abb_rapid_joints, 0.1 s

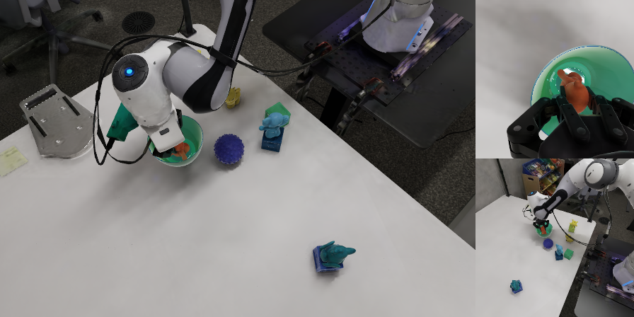R joints -36 64 26 -82 -39 130 -113, 647 -196 62, -11 -7 -99, -86 -49 13, 36. Camera 805 234 826, -30 -33 -90, -73 69 -1
MoveAbsJ [-36.0,63.7,25.8,-81.7,-39.2,130.0,-112.6], vmax, fine, tool0;
g_MoveTo 35.8;

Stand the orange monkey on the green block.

MoveAbsJ [-38.7,55.7,28.9,-86.9,-37.1,126.2,-113.4], vmax, fine, tool0;
g_MoveTo 0.0;
